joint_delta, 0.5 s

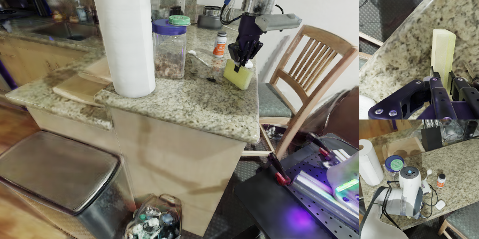R joints 10 -13 9 -140 3 127 16, 433 148 56, 0 0 -100, 2 100 0, 13. Camera 25 613 313, 65 -38 -66, -46 -88 5

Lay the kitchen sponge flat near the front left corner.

R498463497552502410497487
